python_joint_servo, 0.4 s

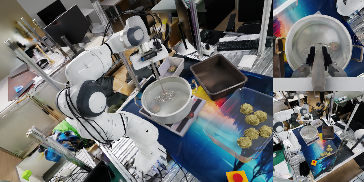R joints 8 -31 17 -134 -3 89 9, 305 118 382, -18 -28 -94, -84 54 0, 12. Camera -93 -518 1006, 26 70 -66, 69 -62 -38
arm.servo_j([0.141, -0.540, 0.296, -2.343, -0.059, 1.557, 0.157])
arm.gripper.move(0.012)

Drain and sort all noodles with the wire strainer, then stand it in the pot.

arm.servo_j([0.141, -0.436, 0.340, -2.253, -0.050, 1.563, 0.213])
arm.gripper.move(0.000)
